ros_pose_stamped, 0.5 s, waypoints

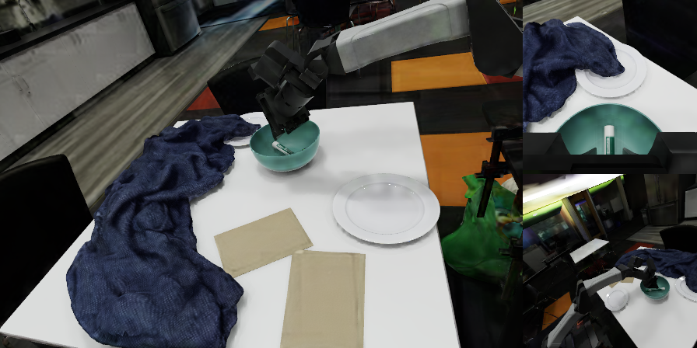R 644 -123 69, 57 -53 -63, -70 -72 -3, 34. Camera 434 538 470, 33 -74 -59, -94 -24 -22
pose: {position: {x: 0.6437, y: -0.1226, z: 0.0689}, orientation: {x: 0.834, y: -0.346, z: 0.403, w: 0.151}}
gripper: {position: 0.0342}

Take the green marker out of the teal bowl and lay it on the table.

pose: {position: {x: 0.6456, y: -0.1221, z: 0.0289}, orientation: {x: 0.842, y: -0.341, z: 0.392, w: 0.145}}
gripper: {position: 0.0343}
